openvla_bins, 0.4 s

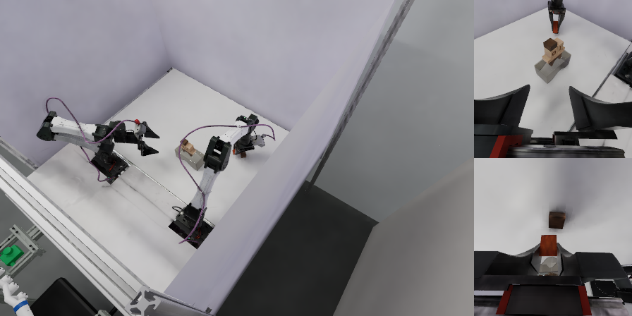R -1 -41 1496, -5 47 88, 21 87 -45, 30. L -411 -74 1388, 96 5 28, 11 84 -53, 90. Camera 1301, 0 -52 -85

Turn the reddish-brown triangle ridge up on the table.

116 122 119 188 128 62 65 128 128 128 128 128 128 255
